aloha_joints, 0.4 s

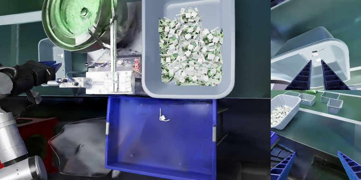R joints 55 -46 -43 -126 -110 47 -146, 231 -410 199, 73 32 -60, 39 -92 -2, 103. L joints -18 39 22 -74 44 79 -50, 410 487 36, 32 -4 -95, 30 95 6, 25. Camera 301 -201 856, 2 41 -91, 1 -91 -41
[-0.314, 0.689, 0.386, -1.285, 0.767, 1.377, -0.877, 0.24, 0.958, -0.799, -0.743, -2.202, -1.924, 0.821, -2.550, 1.00]

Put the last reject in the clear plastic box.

[-0.156, 0.818, 0.315, -1.541, 0.914, 1.390, -0.802, 0.25, 0.958, -0.799, -0.743, -2.202, -1.924, 0.821, -2.550, 1.00]
